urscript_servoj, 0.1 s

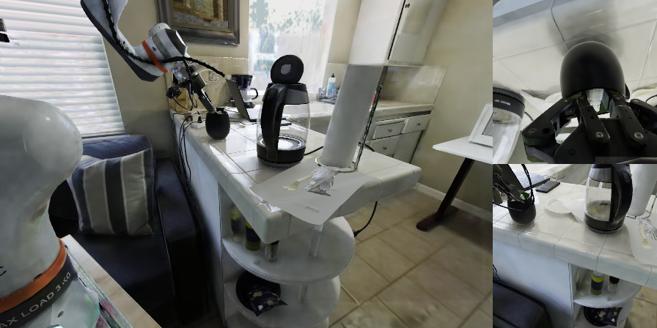R joints 51 18 -28 -106 -29 129 88, 644 201 416, 37 -37 -85, 71 71 0, 28. Camera 26 -379 579, 75 51 -42, 57 -82 2
servoj([0.8954, 0.3213, -0.4866, -1.8475, -0.5135, 2.2586, 1.5372])
rq_move(173)

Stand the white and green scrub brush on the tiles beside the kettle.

rq_move(254)
